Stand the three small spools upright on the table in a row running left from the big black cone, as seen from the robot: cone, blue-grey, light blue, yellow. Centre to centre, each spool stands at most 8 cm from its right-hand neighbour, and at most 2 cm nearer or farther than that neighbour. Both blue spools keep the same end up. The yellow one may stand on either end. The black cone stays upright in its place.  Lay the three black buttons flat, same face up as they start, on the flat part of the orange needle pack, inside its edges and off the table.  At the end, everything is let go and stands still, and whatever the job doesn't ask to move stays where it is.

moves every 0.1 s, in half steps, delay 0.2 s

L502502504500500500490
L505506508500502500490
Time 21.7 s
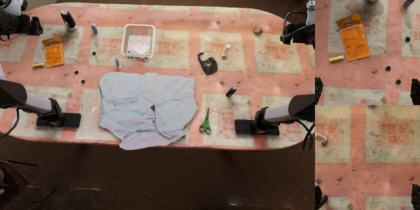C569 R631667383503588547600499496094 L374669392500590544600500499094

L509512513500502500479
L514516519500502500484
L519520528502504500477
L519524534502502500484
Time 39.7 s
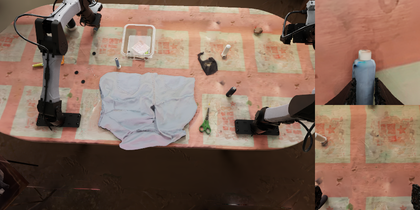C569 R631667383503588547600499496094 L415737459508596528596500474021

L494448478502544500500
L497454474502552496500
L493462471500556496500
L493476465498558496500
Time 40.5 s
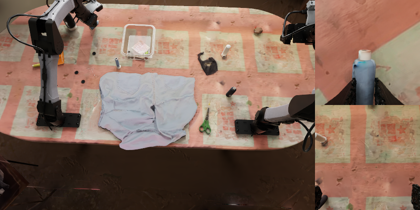C569 R631667383503588547600499496094 L413732455517596524578502437020

L500478458497562494500
L500478456497562492500
L500478456497562492500
L499476454497562492500
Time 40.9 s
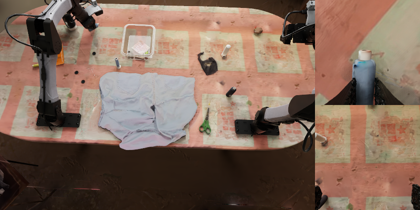C569 R631667383503588547600499496094 L412732452522596518558502418020

L499476454497562492500
L500474456497562492500
L500474458497562490500
L500474460497562490500
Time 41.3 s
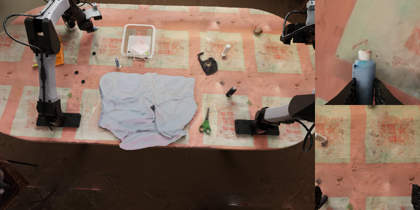C569 R631667383503588547600499496094 L410732447526596510533501406020

L500482458495562490500
L499494450491560493500
L499506446487560493500
L496522442485552493500
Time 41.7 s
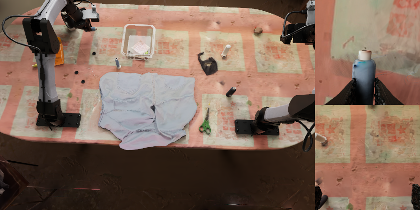C569 R631667383503588547600499496094 L409727445528596507506505400020

L497530444485544491500
L497542450483530492500
L500542456483520492500
L503532468487512491500
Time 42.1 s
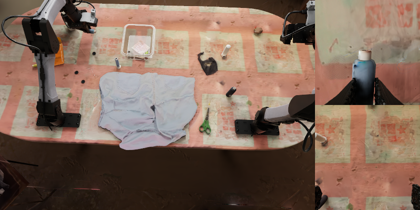C569 R631667383503588547600499496094 L408729441527596501487504401020

L504528476491508491500
L504520482493506491500
L505516485493504491500
L505514489495504490500
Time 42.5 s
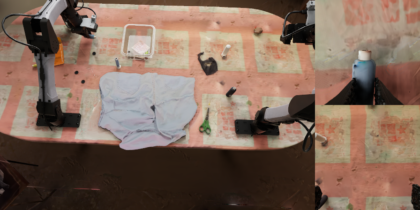C569 R631667383503588547600499496094 L408734437527596495481500402020

L505518487495504490500
L505518485493502491500
L505514485493502491500
L505506487493502491500
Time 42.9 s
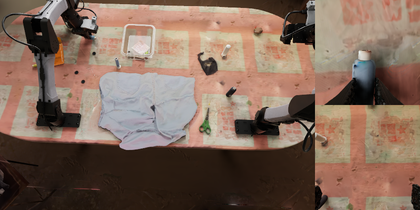C569 R631667383503588547600499496094 L408736438527596495481500402020

L505506485493502491500
L504506483491502491500
L504506483491502491500
L504506483491502491500
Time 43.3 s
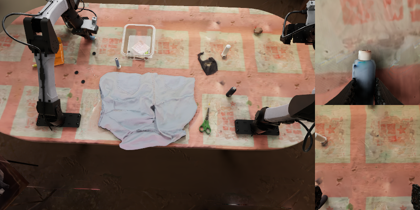C569 R631667383503588547600499496094 L408736438527596496481501402020

L504508483491502493500
L504508483492502497500
L502510484492502499500
L501508486494500501500
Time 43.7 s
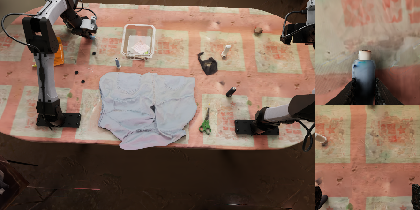C569 R631667383503588547600499496094 L408735438531595495480502402020

L501508490
L499506494
hold
hold
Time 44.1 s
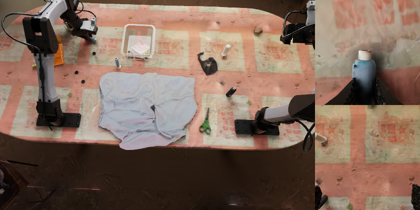C569 R631667383503588547600499496094 L408737436531595492480499402020

hold
L500500502500500500523
L498500502500500500523
L498500502500500500514
hold
